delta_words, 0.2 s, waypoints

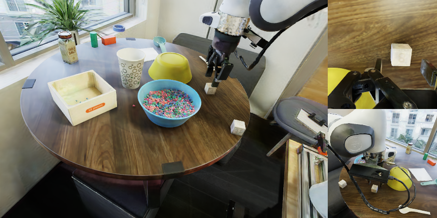R 205 324 542, -2 100 1, 14 1 -99, 58. Camera 376, 8 66 75, 99 -12 0

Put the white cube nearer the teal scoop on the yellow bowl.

R right 5 near 1 tipnear 1 tipright 1 open 1
